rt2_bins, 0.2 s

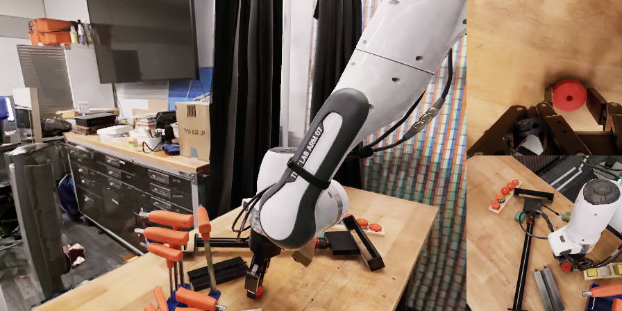R 502 46 15, 16 6 -99, -37 93 0, 35. Camera 153 463 475, 68 -69 -25, -72 -70 -2

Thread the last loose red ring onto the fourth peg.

0 126 127 136 128 128 128 254
